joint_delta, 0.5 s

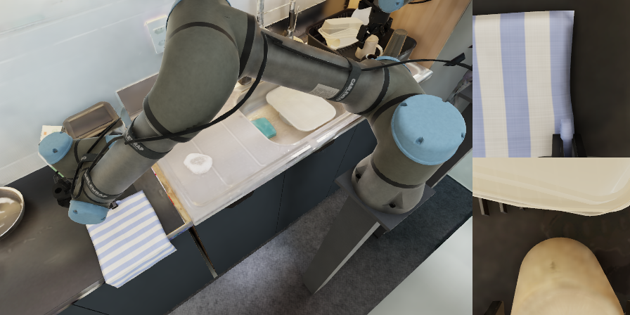R joints -86 -126 -120 -26 91 14, 515 -352 90, 0 -1 -100, -18 -98 1, 88. L joints -29 -155 -68 -49 90 -29, 492 860 12, 0 0 -100, 100 -1 0, 9. Camera -98 713 800, 52 -29 -80, -56 -83 -6

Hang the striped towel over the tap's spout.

R507659484374498491500 L484560526415500484491
